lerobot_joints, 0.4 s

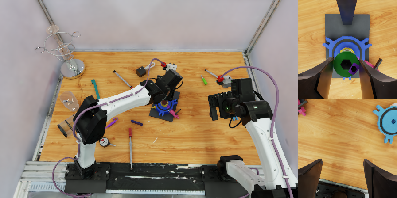R joints 7 55 60 -60 -5 -8, 218 -269 201, 55 15 -82, 27 -96 0, 69. L joints -52 111 91 -30 -25 -26, 347 -48 143, 68 -20 -71, -27 -96 1, 38. Camera -163 7 962, 50 3 -86, 2 -100 -2
{"right_j1.pos": 6.5, "right_j2.pos": 55.0, "right_j3.pos": 59.8, "right_j4.pos": -59.5, "right_j5.pos": -4.8, "right_j6.pos": -7.6, "right_grip.pos": 74, "left_j1.pos": -52.3, "left_j2.pos": 111.2, "left_j3.pos": 91.5, "left_j4.pos": -30.5, "left_j5.pos": -25.1, "left_j6.pos": -26.5, "left_grip.pos": 40}

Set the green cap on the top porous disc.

{"right_j1.pos": 6.5, "right_j2.pos": 55.0, "right_j3.pos": 59.8, "right_j4.pos": -59.5, "right_j5.pos": -4.8, "right_j6.pos": -7.6, "right_grip.pos": 74, "left_j1.pos": -52.3, "left_j2.pos": 111.2, "left_j3.pos": 90.9, "left_j4.pos": -30.0, "left_j5.pos": -25.1, "left_j6.pos": -26.5, "left_grip.pos": 0}
